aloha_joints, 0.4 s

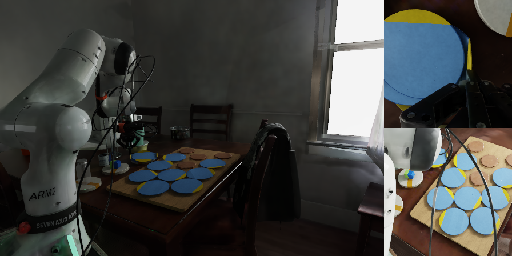R joints 23 41 25 -96 -24 135 4, 489 483 51, 3 1 -100, -83 56 -2, 2. Camera -123 -622 437, 69 69 -21, 70 -71 -4
[0.408, 0.723, 0.432, -1.672, -0.416, 2.349, 0.063, 0.02]

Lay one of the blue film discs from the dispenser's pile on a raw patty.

[0.471, 0.808, 0.385, -1.529, -0.360, 2.275, 0.265, 0.00]
